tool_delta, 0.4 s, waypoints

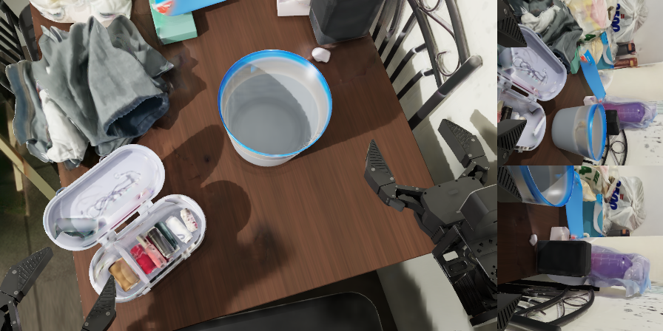R 229 635 261, -28 27 92, 96 0 29, 108. L -228 639 61, 34 32 89, 92 11 -39, 89. Camera 777, 0 95 30, 100 0 0

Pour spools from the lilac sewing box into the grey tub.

L493499495470492520482
